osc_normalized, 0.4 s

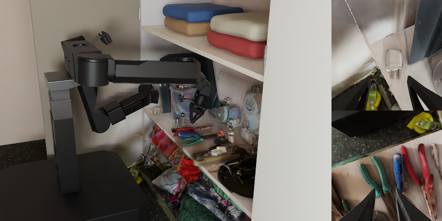R 494 -50 105, -32 10 -94, 34 94 -2, 31. L 418 329 89, 39 66 -65, 87 -50 1, 58. Camera -297 -1645 802, 36 87 -34, 93 -38 0

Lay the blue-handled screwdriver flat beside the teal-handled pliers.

[0.014, 0.002, 0.018, -0.002, -0.001, 0.004, 0.37, 0.000, 0.000, 0.000, 0.000, 0.000, 0.000, -0.17]
